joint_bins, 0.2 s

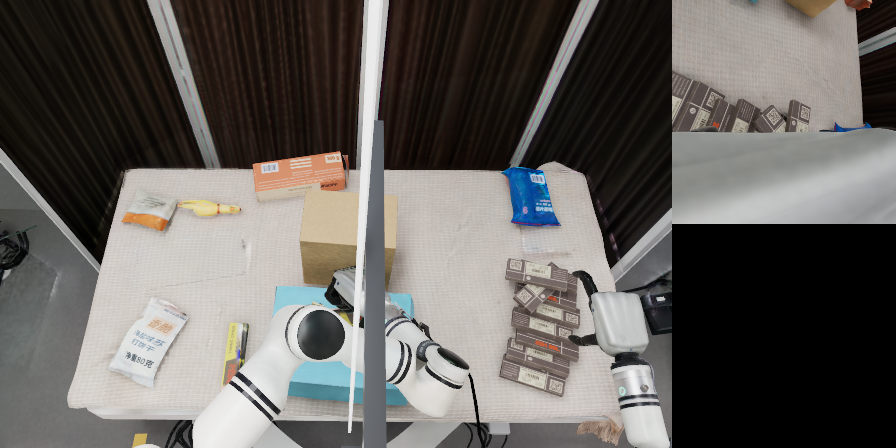R joints 8 -62 5 -91 -86 83 -5, 365 -401 202, 48 51 -71, 83 1 56, 106, tips -24 62 142, -31 155 142, -31 76 88, -43 78 70, -59 76 60. L joints -125 -106 -33 -66 -65 103 87, 343 19 174, -14 20 -97, 96 25 -9, 34, tips -2 89 121, 17 117 148, 19 75 87, 34 77 76, 49 78 63. Camera -33 17 1200, 49 2 -87, 3 -100 -1

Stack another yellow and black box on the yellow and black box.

128 128 128 128 128 128 128 255 128 128 128 128 128 128 128 128 128 128 128 128 128 128 128 140 159 122 96 125 122 149 39 128 128 128 128 128 128 128 128 128 128 128 128 128 128 128
